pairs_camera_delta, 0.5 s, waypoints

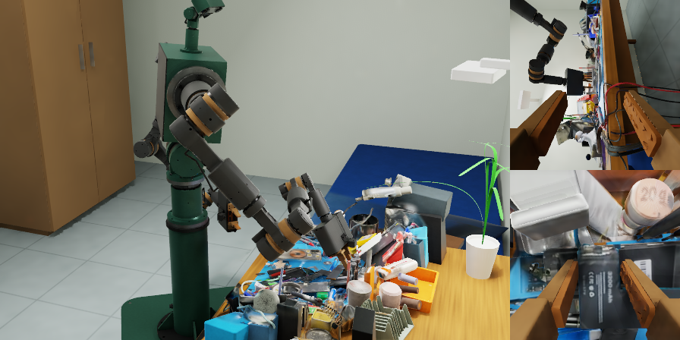R 282 283 1762, 44 90 1, -47 24 -85, 29. L -61 184 2101, 38 32 -87, -1 94 35, 41. Base. Head -30 60. Camera 922, 0 -94 -34

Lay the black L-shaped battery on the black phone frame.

R: position x=+5 y=+8 z=+2 grip=+10 | L: position x=+0 y=+0 z=+0 grip=-1 | base forward=+0 left=+0 turn_left=+0.0 | head pan=+0.1 tilt=+0.0
